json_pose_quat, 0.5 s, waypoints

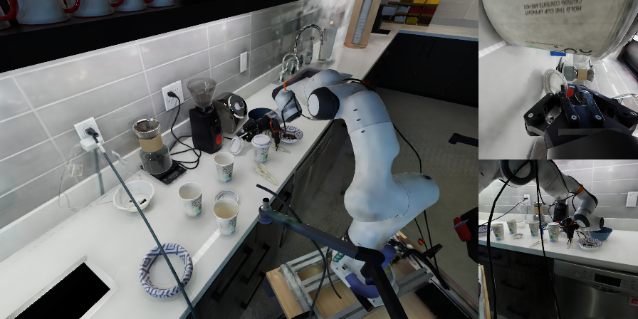R 653 181 84, -16 97 -20, -4 20 98, 27. Camera -254 540 743, 72 -28 -64, -36 -93 0
{"arm": {"position": [0.653, 0.181, 0.084], "rotation": [0.048, 0.065, -0.772, -0.630], "gripper": 0.027}}

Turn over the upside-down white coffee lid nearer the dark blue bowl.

{"arm": {"position": [0.655, 0.151, 0.052], "rotation": [0.044, 0.077, -0.867, -0.491], "gripper": 0.030}}
